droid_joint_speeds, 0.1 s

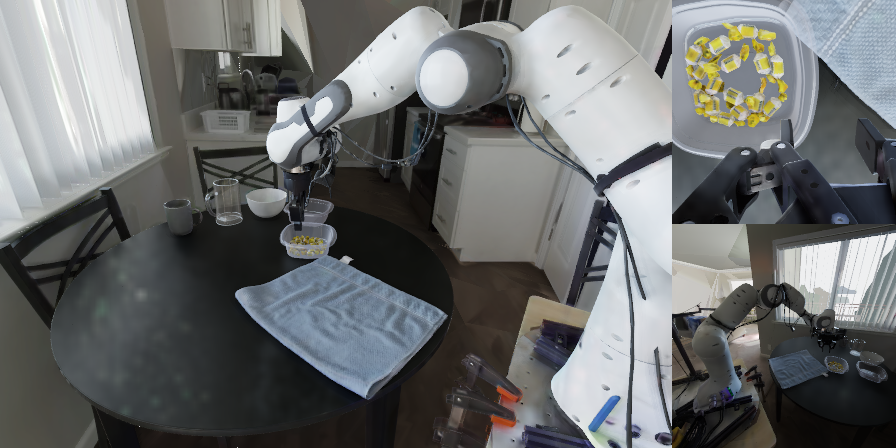R joints 1 47 -13 -80 6 130 -42, 738 -137 137, 6 -10 -99, -50 85 -12, 46. Camera 139 569 548, 51 -76 -41, -83 -56 2

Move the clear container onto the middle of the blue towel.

[0.26, 0.03, -0.21, -0.48, -0.20, 0.79, 0.26, 0.46]
